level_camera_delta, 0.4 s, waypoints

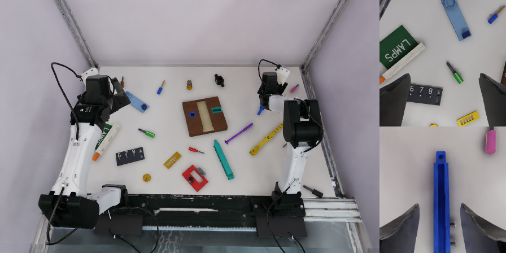R 387 923 717, 47 49 74, 84 1 -54, 51. L -295 717 503, -24 62 74, 88 -18 44, 87. Camera 990, -1 87 49, 100 1 0

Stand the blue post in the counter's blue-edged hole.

R509523514500499500499 L500500500
